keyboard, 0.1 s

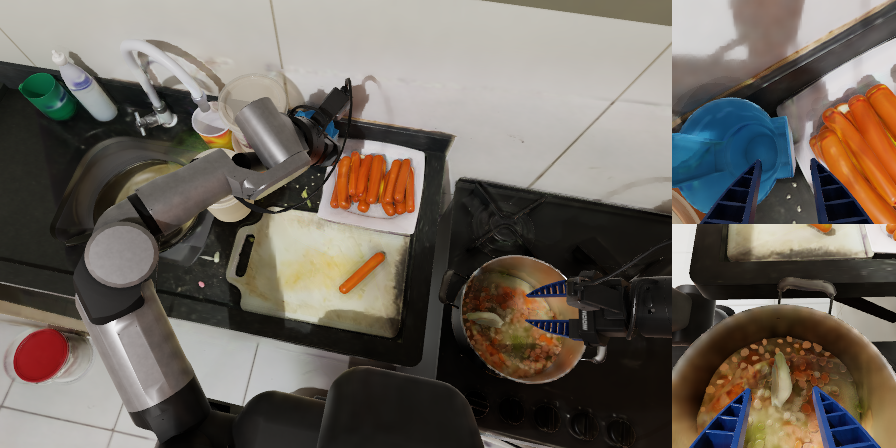R 365 756 129, -63 76 12, 19 0 98, 43. L -21 756 488, 27 80 54, 79 13 -60, 34. Camera 1026, 0 93 36, 100 0 0

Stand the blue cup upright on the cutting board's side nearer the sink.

L> d3 f6 w6 i1 q1 l1
